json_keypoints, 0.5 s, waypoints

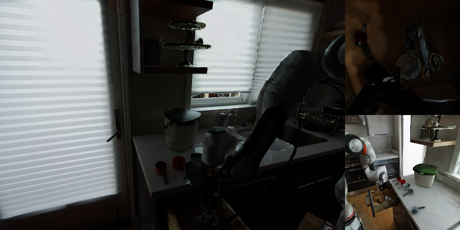R 421 127 -28, 5 -2 -100, 90 -44 5, 69. Camera 52 613 543, 76 -59 -29, -61 -80 3
{"arm": {"points": [414.6, 129.5, 92.3, 380.8, 146.6, -29.9, 460.8, 107.9, -25.1]}}

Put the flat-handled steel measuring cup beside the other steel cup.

{"arm": {"points": [418.5, 138.6, 47.4, 379.0, 157.8, -72.7, 458.0, 118.6, -72.5]}}
